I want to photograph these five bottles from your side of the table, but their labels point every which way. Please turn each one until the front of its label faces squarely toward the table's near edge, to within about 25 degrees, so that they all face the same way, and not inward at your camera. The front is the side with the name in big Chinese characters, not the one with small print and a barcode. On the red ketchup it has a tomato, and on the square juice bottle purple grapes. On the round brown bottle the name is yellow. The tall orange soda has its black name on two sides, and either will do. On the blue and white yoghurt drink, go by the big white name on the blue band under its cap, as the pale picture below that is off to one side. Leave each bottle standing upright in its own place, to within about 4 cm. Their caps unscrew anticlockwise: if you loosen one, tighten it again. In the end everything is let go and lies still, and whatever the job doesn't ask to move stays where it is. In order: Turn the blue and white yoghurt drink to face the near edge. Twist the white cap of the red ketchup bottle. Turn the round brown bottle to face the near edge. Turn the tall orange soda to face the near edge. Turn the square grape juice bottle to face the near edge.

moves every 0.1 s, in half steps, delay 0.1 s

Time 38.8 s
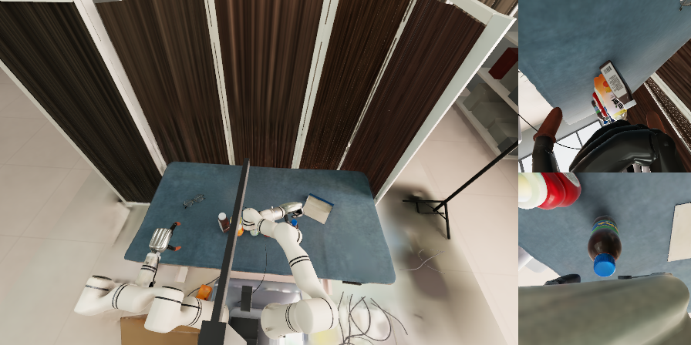C551 R552770386523595480568499573061e534699335 L405775367574556537490455589100e374705291

R499510502502500501495
R499520502502500501495
R500524500
R502518501
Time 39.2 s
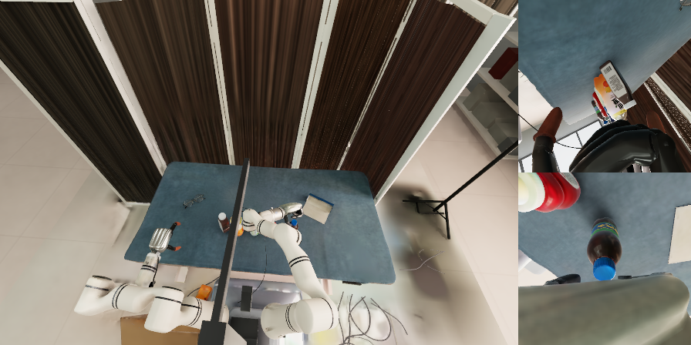C551 R552772387523595480568499573061e533700335 L405775367574556537490455589100e374705291

R502512501
R502512501
R500512500
R500514500
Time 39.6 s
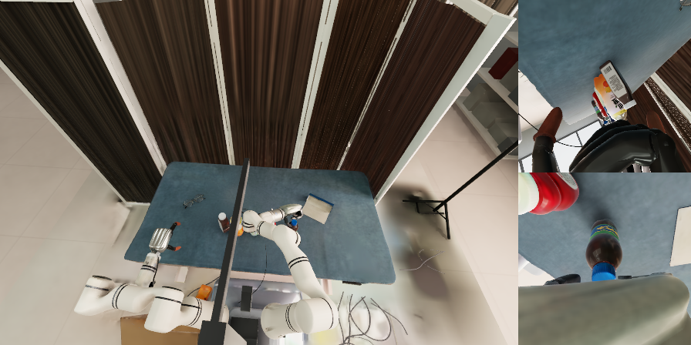C551 R552775387523595480568499573061e532702334 L405775367574556537490455589100e374705291

R502512501
R502506501
hold
hold
